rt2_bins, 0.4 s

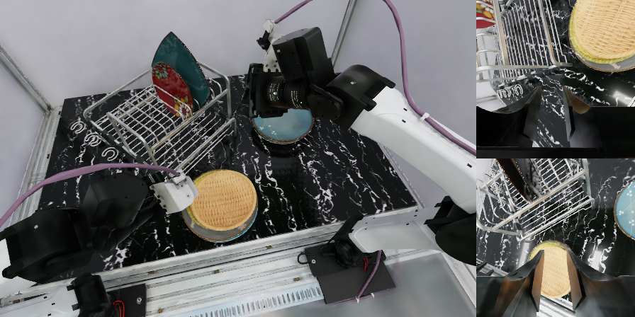R 293 -103 301, 74 41 -54, 25 -91 -34, 28. L 178 124 204, 68 -47 -56, -73 -35 -59, 29. Camera -120 2 716, 56 -11 -82, -20 -98 0

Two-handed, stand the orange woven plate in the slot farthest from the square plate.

0 111 106 95 156 171 135 173 107 108 119 156 128 82 172
